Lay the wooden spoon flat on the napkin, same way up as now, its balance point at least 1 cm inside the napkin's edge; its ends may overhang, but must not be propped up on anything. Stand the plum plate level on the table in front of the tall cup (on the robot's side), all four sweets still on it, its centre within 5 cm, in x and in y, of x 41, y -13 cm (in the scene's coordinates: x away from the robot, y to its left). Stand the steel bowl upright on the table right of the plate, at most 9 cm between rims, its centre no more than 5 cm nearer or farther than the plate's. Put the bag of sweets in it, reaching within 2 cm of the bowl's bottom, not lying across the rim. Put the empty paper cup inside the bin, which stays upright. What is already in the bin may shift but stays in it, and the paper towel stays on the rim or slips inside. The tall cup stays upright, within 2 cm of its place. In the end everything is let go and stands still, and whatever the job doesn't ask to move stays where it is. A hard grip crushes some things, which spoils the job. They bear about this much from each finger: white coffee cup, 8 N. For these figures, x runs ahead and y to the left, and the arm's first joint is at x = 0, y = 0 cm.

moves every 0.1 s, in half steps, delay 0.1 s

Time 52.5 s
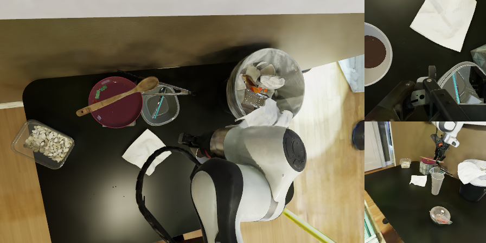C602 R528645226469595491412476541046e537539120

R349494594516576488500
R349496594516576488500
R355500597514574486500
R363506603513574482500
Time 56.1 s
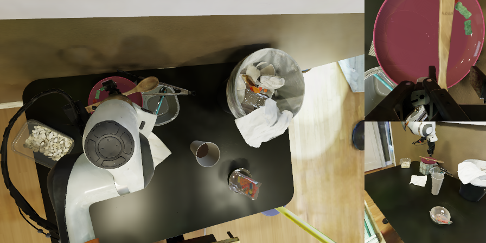C602 R479653262492596526463473589046e509562131

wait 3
R497518503
R493536507
R491552511499500499500
R491558517
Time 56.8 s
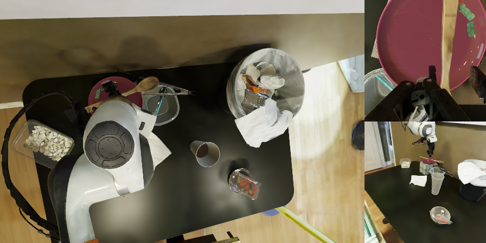C602 R478654261492596525463474589046e509562131

R492552521
R492546530
R491536534
R492532535
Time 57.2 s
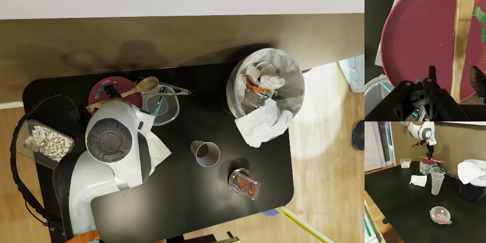C602 R478661260493597523462476590046e508565133

R493526534506502500500
R493524534506502500500
R493524534507502502500
R495520532506502503500
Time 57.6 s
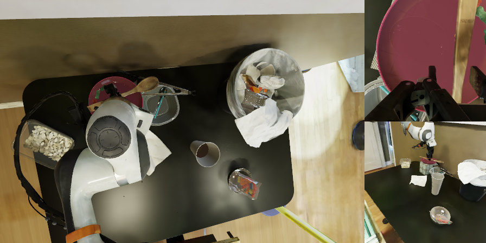C602 R477664261493597523462476589046e508568134

R495522532506502503500
R493524534507502502500
R494522531506502500500
R492518530
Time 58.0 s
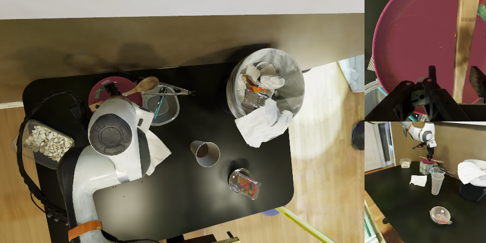C602 R478666262493597523462476590046e508570134

R492514527
R494510525
R495510524504502502460
R495510524504502502460
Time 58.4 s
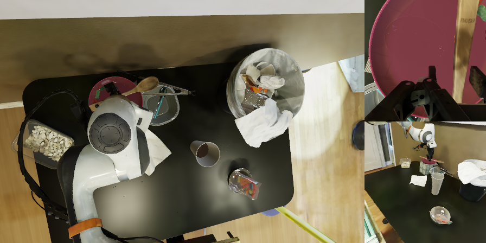C602 R477667262493597523463476590045e508571135

R497508523504500502460
R495504518504500502466
R494498514504500502475
R494494508503500500483
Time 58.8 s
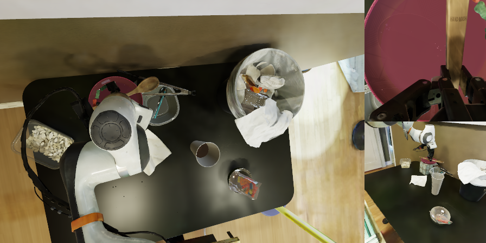C602 R477669265493597524463475589017e508574136

R496494504501500501483
R497494500501500501483
R500496497
R500498497
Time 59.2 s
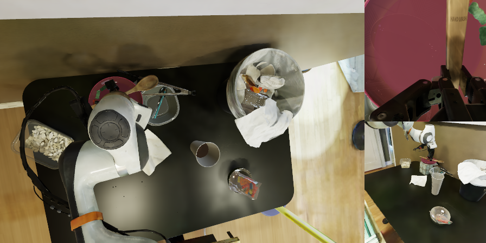C602 R476668266492596525463474589017e508575136

R502498496
R502498496
R502498496
R500498494
R500500494
R500500494
R502498493
R500498494
R500496494
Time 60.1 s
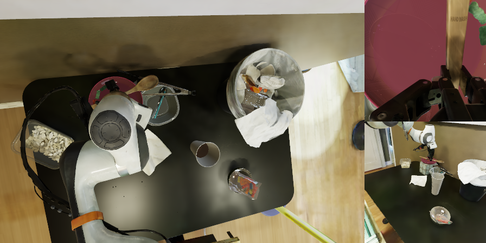C602 R477668266492596526463473589017e508575136

R500496497
R500496497
hold
hold
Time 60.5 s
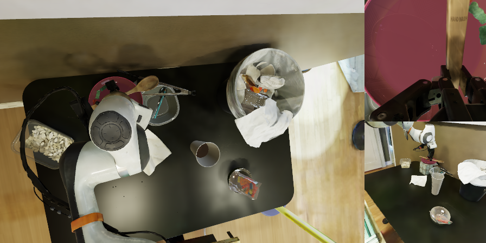C602 R477668265492596525464473589017e508574136

hold
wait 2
R499478501
R499454501
R502436479499498499490
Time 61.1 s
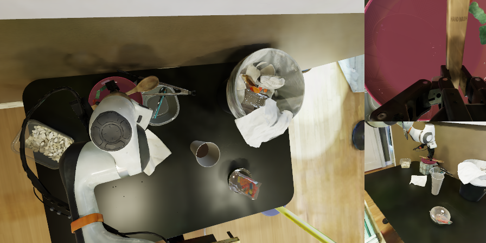C602 R477667265492596526464473589017e508573135

R508426454
R521448400492498494490
R532470357489498494490
R543498324487498493490
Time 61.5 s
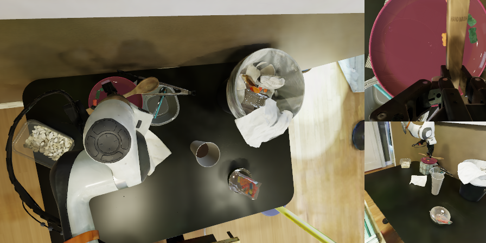C602 R476659262491596526464473589017e508566133

R552516302488500490490
R559540289486500488490
R565560284486500488490
R565574295488500490490
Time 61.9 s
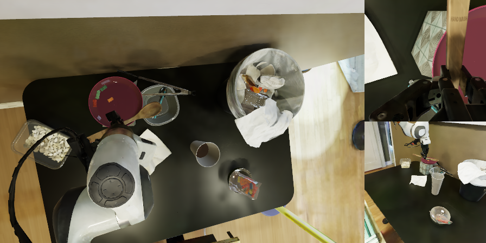C602 R479660237493598520463479590017e508546120

R560574316489500491490
R550576356493500493490
R540578391497500494490
R527584436
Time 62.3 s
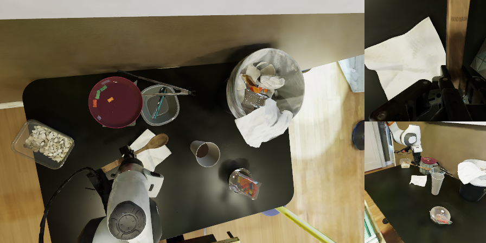C602 R486674209496599513462487592017e509537113

R518594466
R510598496
R505606517
R503590530
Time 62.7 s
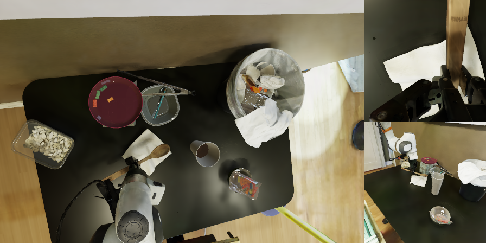C602 R488687198498599512461488591017e508539114

R502574537
R499550542
R497536544
R496528542
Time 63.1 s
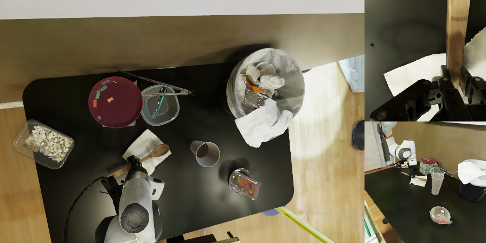C602 R489697197498599512461488592017e506545119

R498528541
R498528538
R498530538
R498526538
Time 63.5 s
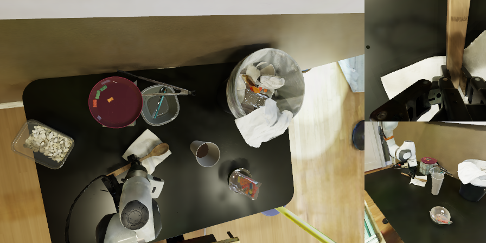C602 R489699198498599512461488591017e506547120

R498520538
R498516538
R499512537
R499512537
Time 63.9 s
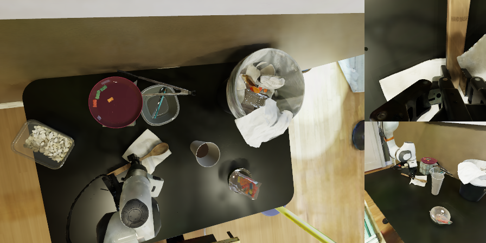C602 R489701198498599512461488591017e506548121

R499512537
R499510534
R499508525
R497504514
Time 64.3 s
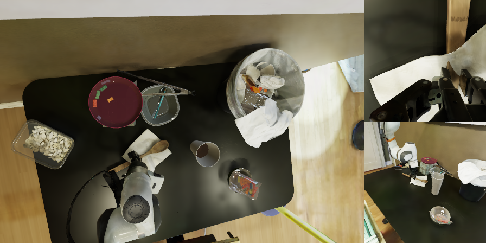C602 R489702201497599513462487592017e506550123

R497500506
R496498498
R497496497
R500496494
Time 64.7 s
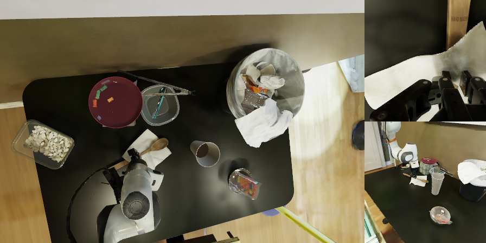C602 R489703203497599514462486591017e506551124

R502496496
R502496496
R502496496
R502496496
R502496496
R502496496
R502496496
R502496496
R502496496
R502496496
R502496496
R502496496
R502498496
R502500496
hold
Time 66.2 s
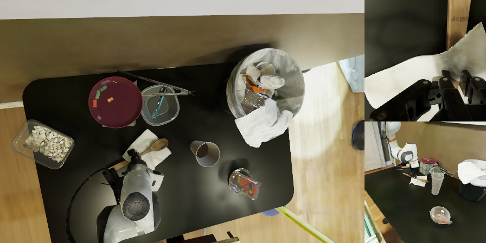C602 R489702203497599514462486591017e506551124

hold
hold
hold
hold
R501500501499500499514
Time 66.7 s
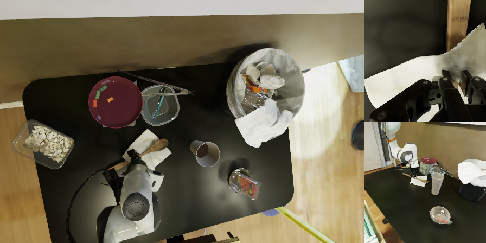C602 R489702202497599513462487591017e506551123

R501500501499500499514
R500500503499500499514
R498500504500502500506
R498500504
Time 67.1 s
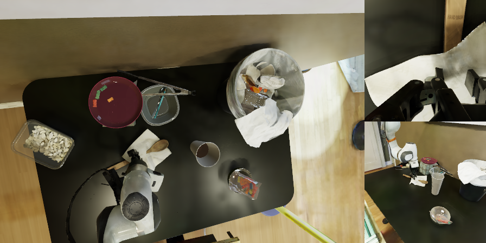C602 R489702202498599513462487591031e506551123

R498502504
R498502504
R497502503
R497502503
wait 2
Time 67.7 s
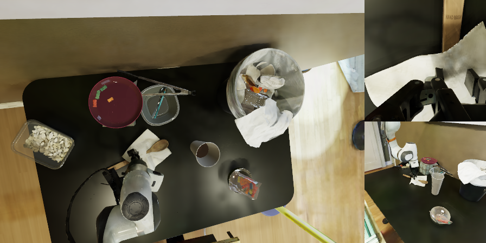C602 R489702202498599513462487592031e506550123

R500478497
R500454494
R499420493497486497500
R495394491496474496500
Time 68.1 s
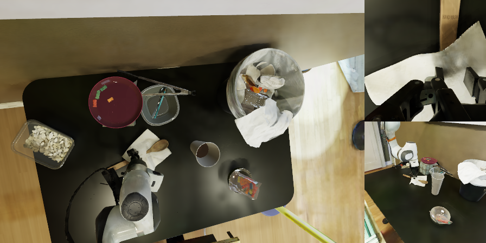C602 R489700203498599513462487592031e506549122

R492394494493452490500
R490406498490434484500
R491428503491422481500
R488444514489416480500
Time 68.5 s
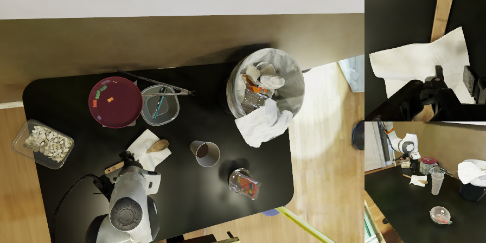C602 R486685203499600509444493582031e508542116

R487454521489414480500
R484458526489414480500
R481458529491414481500
R479456531491414481500
